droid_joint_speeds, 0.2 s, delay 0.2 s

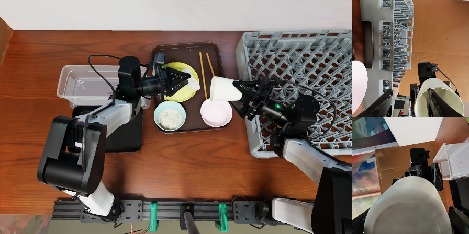R joints -4 87 29 58 -66 101, 344 -131 226, 51 86 -2, -16 8 -98, 64. L joints -13 107 55 35 60 -77, 405 9 193, 28 -95 -14, 6 -13 99, 29. Camera 64 36 792, 33 1 -94, 1 -100 0

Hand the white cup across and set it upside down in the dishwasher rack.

[-0.30, -0.48, 0.00, -0.95, 0.17, -0.65, 0.43, -0.08, 0.24, 0.67, -0.94, -0.44, 0.26, 0.67]
